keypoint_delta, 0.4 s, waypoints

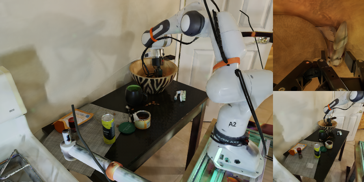R 136 710 1266, 6 90 -43, 12 -44 -89, 40. Camera 778, -1 52 86, 100 1 0

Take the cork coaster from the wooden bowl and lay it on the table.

R502496490493506540496516520
